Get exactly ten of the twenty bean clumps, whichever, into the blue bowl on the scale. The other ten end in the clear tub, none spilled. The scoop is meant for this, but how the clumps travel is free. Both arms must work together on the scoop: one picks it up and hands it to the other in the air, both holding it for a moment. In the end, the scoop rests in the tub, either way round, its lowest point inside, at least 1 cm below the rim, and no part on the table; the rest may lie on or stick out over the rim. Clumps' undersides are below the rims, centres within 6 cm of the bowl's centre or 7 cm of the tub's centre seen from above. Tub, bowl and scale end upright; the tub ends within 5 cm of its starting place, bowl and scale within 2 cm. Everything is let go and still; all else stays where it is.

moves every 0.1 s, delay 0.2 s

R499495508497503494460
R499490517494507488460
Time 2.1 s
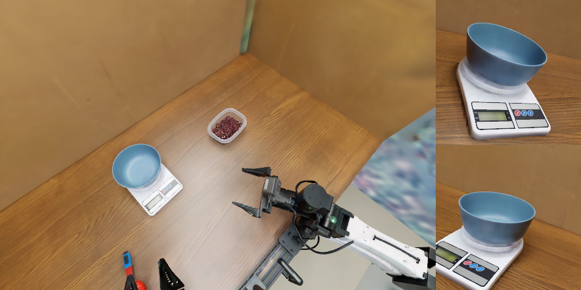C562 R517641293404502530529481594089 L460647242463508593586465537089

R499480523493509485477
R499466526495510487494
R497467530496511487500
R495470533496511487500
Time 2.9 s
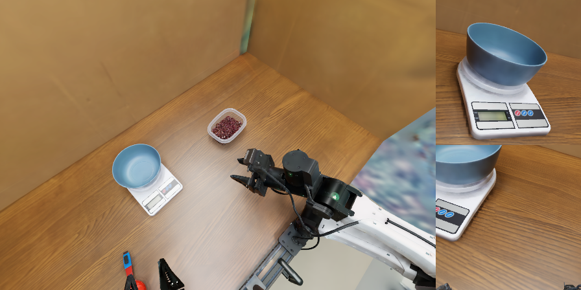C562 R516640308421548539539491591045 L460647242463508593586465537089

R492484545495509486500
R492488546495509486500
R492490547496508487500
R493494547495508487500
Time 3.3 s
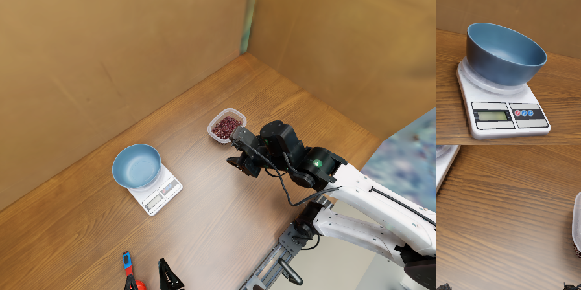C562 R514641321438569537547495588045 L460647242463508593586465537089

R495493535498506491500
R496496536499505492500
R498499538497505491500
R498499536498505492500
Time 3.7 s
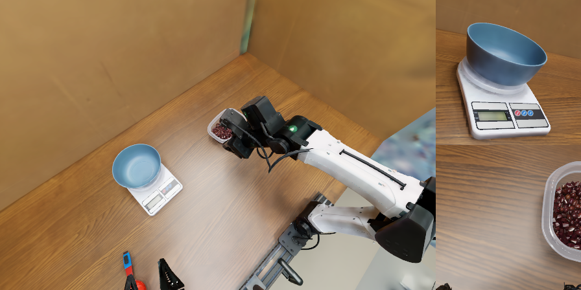C562 R512644332451581533553497585045 L460647242463508593586465537089

R499505536497505491500
R500506538495505490500
R500505537496504492500
R501510537496504492500
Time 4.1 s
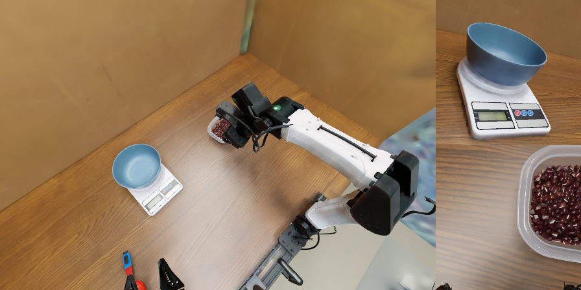C562 R513649340462588528557499582045 L460647242463508593586465537089

R503511535496504492500
R503513536496504492500
R503507526499502494500
R502504523500501495500
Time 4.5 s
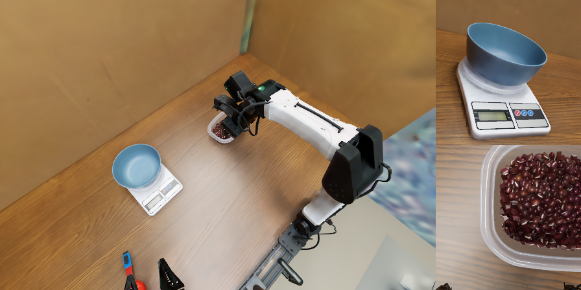C562 R514655350473594519562501579045 L460647242463508593586465537089

R502501521500501496500
R502504523500501496500
R503505520499501496500
R502503517500501497500
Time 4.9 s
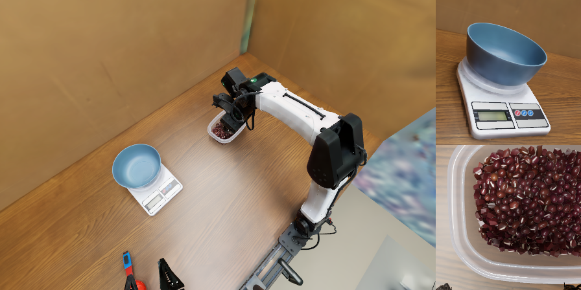C562 R515660355479597515564502577045 L460647242463508593586465537089

R501500516501501498500
R502500515501500498500
R502500516501500498500
R502501516501500498500
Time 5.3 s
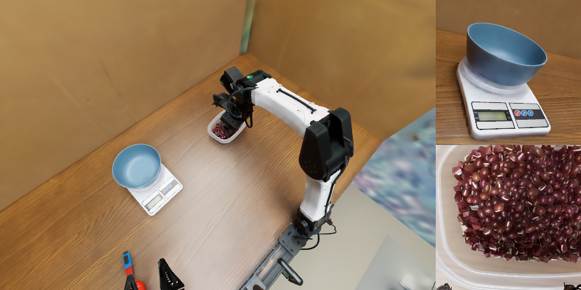C562 R516663357483598511565503576045 L460647242463508593586465537089

R502500514501500498500
R501498512
R500496510
R500495510
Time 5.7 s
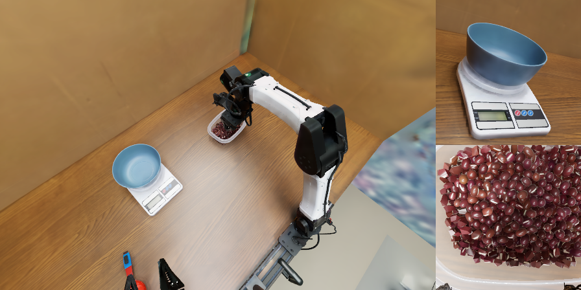C562 R517665359485598509566503575045 L460647242463508593586465537089

R500495509
R500495509
R500496509
R500496509
R501497507
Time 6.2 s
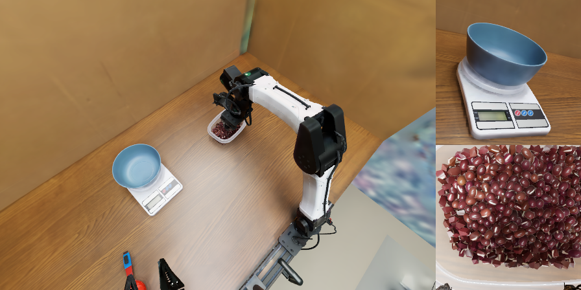C562 R517664360485598509566503575045 L460647242463508593586465537089

R501497506
R501497506
R500498506
R500497506
R500497506
R500498506
R500498505
R501498505
R501498505
R501498505
R501498505
R501498505
R500498505
R500499503
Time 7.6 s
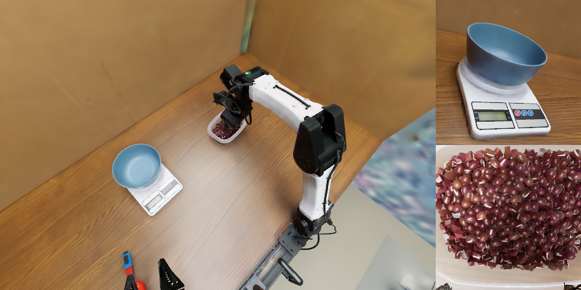C562 R517664361485598510565502576045 L460647242463508593586465537089

hold
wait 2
R496508500494498499500
R491517500488496498500
R487524500484494499500
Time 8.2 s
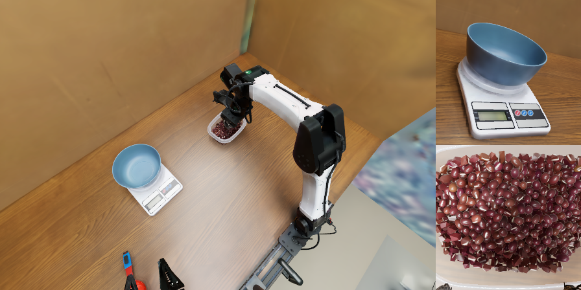C562 R517664361486599509565502576045 L460647242463508593586465537089

R486525499484493500500
R487515498489494503500
R488511498494496504500
R490508496496497504500
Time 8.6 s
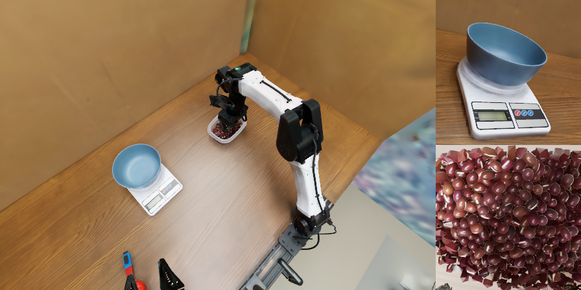C562 R515672362492599494562510578045 L460647242463508593586465537089

R491509496496498504500
R491511495496498503500
R492510495496499503500
R492509496497499503500
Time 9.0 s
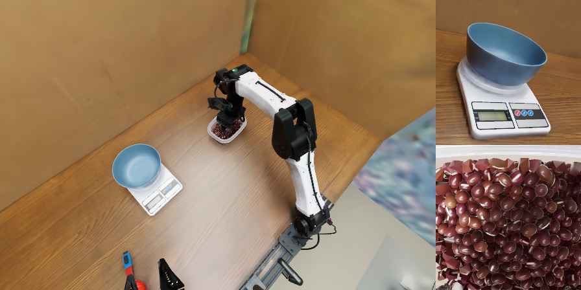C562 R514675362491599489560514579045 L460647242463508593586465537089

R491509496497499503500
R491510495497499503500
R492509495497499502500
R492506495498499502500
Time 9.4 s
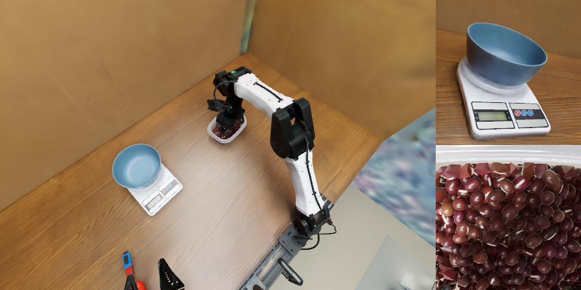C562 R514678362491599488559515579045 L460647242463508593586465537089

R493504495498499502500
R493503495498499503500
R493502496498499503500
R493502495498499503500
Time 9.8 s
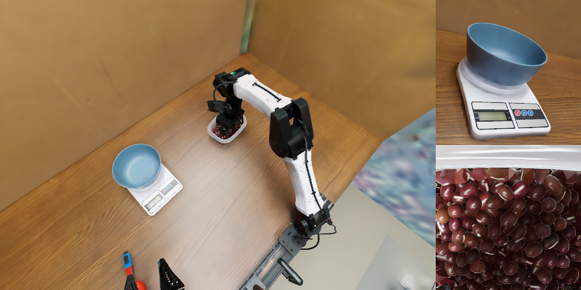C562 R514679362491599487559516579045 L460647242463508593586465537089

R493502495498499503500
R493502495
R493502495
R493502495
R493502495
R494503496
R497503496
R499503497
R500503497
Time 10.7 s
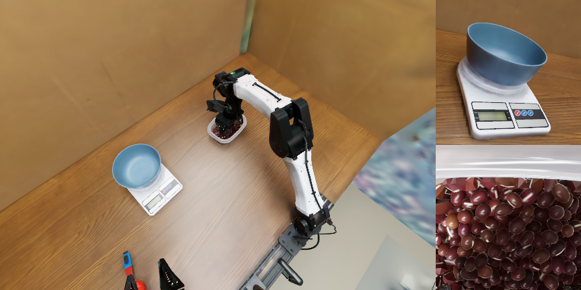C562 R512679362488598487559518579045 L460647242463508593586465537089

R500503497
R500503497
R500503497
R500503497
R500503497
R500503497
R501503497
R501503497
R500502498
R500502498
R500501498
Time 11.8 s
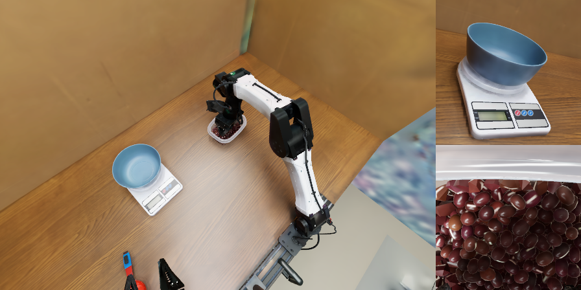C562 R512679361488598486559518579045 L460647242463508593586465537089

R500501498
hold
R499502496
R498504493
R498508492
R497510493
R498505495
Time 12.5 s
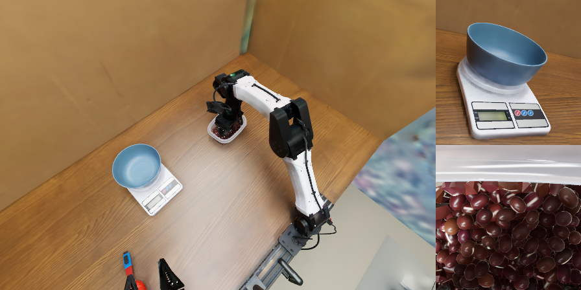C562 R512681361488598486559518579045 L460647242463508593586465537089

R499506495
R499506496
R499506497
R499503497
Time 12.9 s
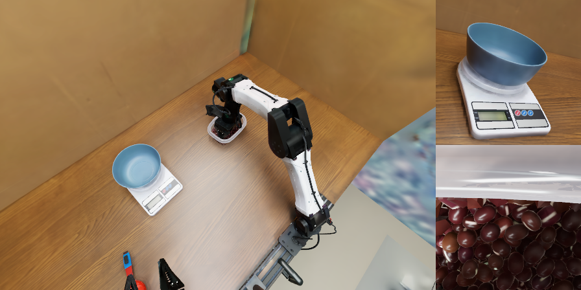C562 R511684360488598485558519579045 L460647242463508593586465537089

R499504498
R499506498
R498509497
R498510497
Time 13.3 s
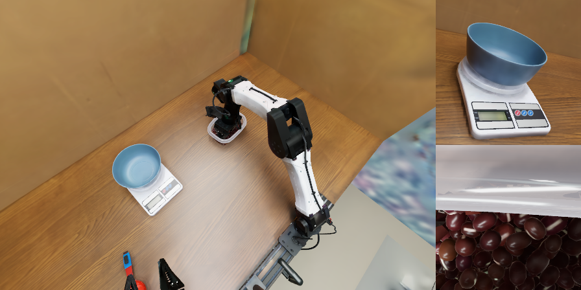C562 R511685360488598485558519579045 L460647242463508593586465537089

R499508497
R499508497
R499508497
R499508497
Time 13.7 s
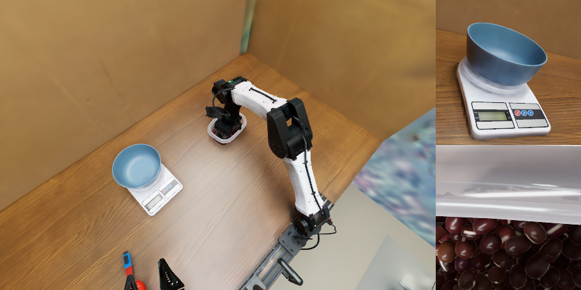C562 R511686360487598485558519579045 L460647242463508593586465537089

R499508497
R499508497
R499508497
R499508497
R499508497500501498495
R499508498500501498495
R499508498500501498494
R499508498501500498494
R499508498501500498494
R499508498501500498494
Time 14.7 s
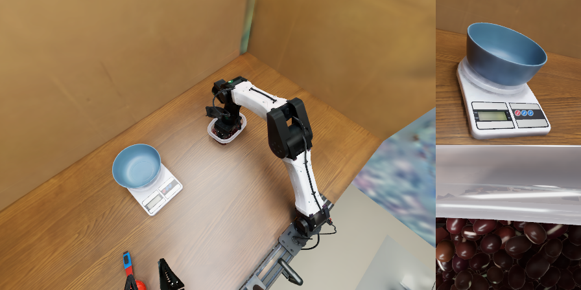C562 R511686360487598485558520579039 L460647242463508593586465537089

R499508498501500498495
R499508498501500498507
R500499500
R500491503
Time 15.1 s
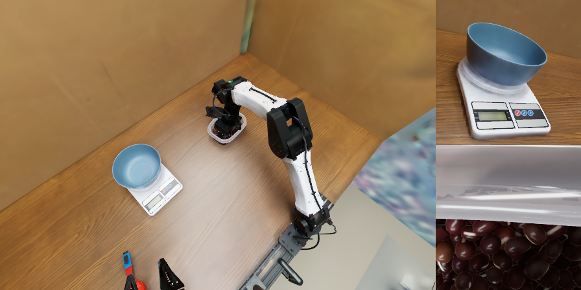C562 R511686360487598485558520579038 L460647242463508593586465537089

R503470505
R505451508
R507445511510501501500
R509450513518503503500
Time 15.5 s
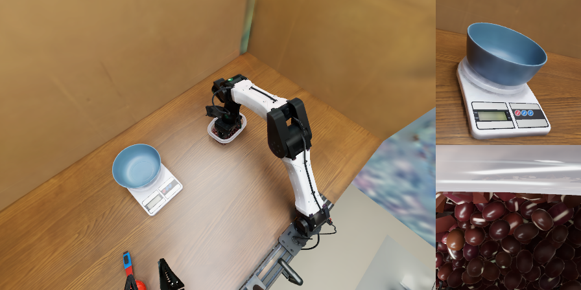C562 R512680358489598482559521578038 L460647242463508593586465537089

R515453507523505503500
R520449504527507503500
R517459502520506501500
R514472501511505499500
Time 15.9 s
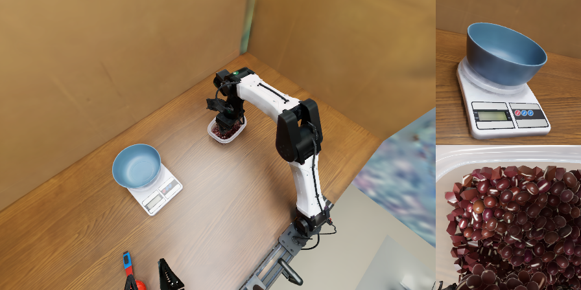C562 R512672360484599496558512580038 L460647242463508593586465537089

R510486502505504498500
R508491502504504498500
R506489503504504499500
R506489503504504499500
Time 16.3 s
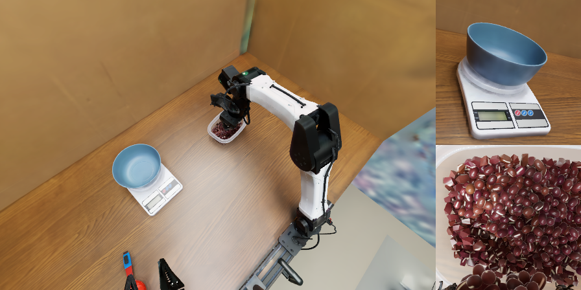C562 R515666360484598506560505580038 L460647242463508593586465537089

R505488503504503499500
R505488503504503499500
R505488503504503499500
R505488503504503500500
R505488503504503500500
R505488502504503500500
R505488502504503500500
R505487502504503500500
R504487503504503500500
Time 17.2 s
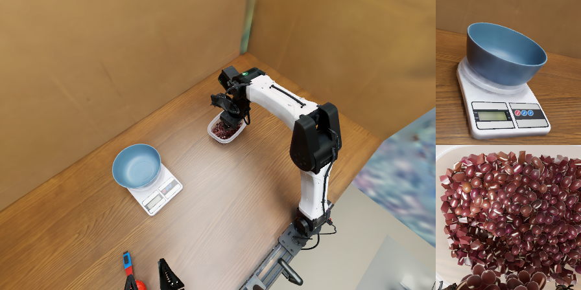C562 R515667360485599507560504580038 L460647242463508593586465537089

R504487503504503500500
R504487503504503500500
R504486503504503500500
R504487503504503500500
R504487503504503500500
R504487503504502500500
R504487503504502500500
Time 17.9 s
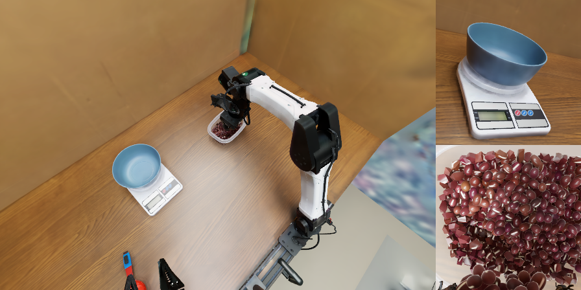C562 R516667360485599507561504579038 L460647242463508593586465537089

R503487502504502500500
R503487502504502500500
R503487502504502500500
R490485495505501502500
R477484488506500504500
R465484481506499506500
R461486477505499506500
R463488477504500506500
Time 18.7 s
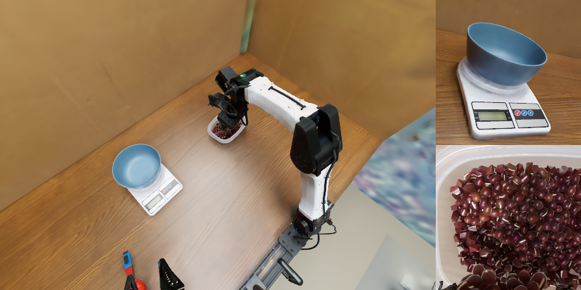C562 R511665359483598510560502580038 L460647242463508593586465537089

R464488478504501506500
R465487478504501507500
R464487479505501507500
R465486479505500506500
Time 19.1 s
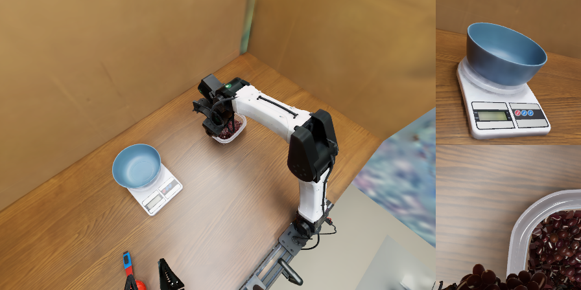C562 R497664352477596514557502582038 L460647242463508593586465537089

R465487479505500506500
R464486480505501506500
R464486481505501507500
R462486482505501507500
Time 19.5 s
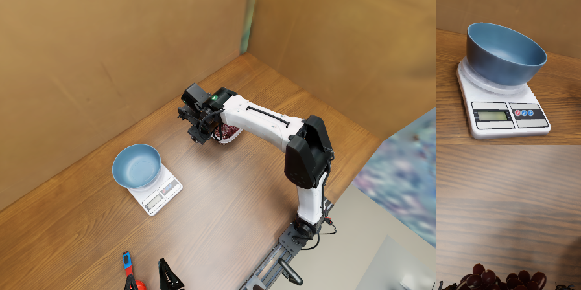C562 R483662344470594517554502584038 L460647242463508593586465537089

R460486484505501507500
R459486485505501507500
R456489486505501507500
R457494485505500506500
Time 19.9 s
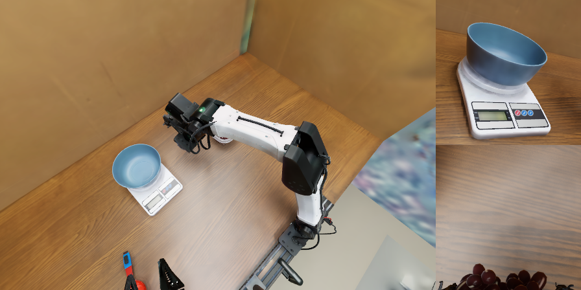C562 R472659337464591520552502585038 L460647242463508593586465537089

R458496485505500506500
R458495485505501506500
R457493486505501506500
R456493486505501507500
